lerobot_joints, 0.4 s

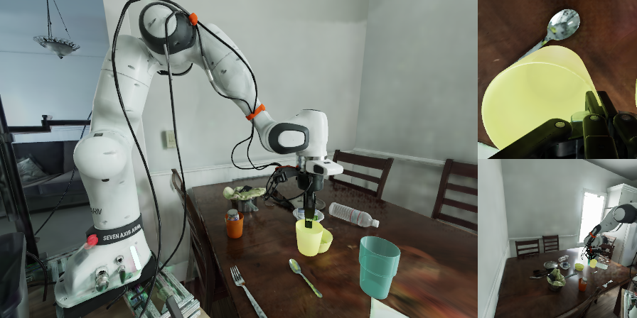R joints -18 20 -22 -124 6 142 22, 424 -368 151, -7 -5 -100, 90 43 -9, 4. Camera -115 -600 485, 70 69 -21, 70 -72 -3
{"j1.pos": -17.7, "j2.pos": 20.0, "j3.pos": -21.8, "j4.pos": -124.0, "j5.pos": 5.8, "j6.pos": 141.7, "j7.pos": 22.1, "grip.pos": 4}

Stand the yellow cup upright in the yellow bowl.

{"j1.pos": -14.6, "j2.pos": 27.1, "j3.pos": -21.4, "j4.pos": -111.4, "j5.pos": 7.5, "j6.pos": 133.1, "j7.pos": 35.0, "grip.pos": 0}
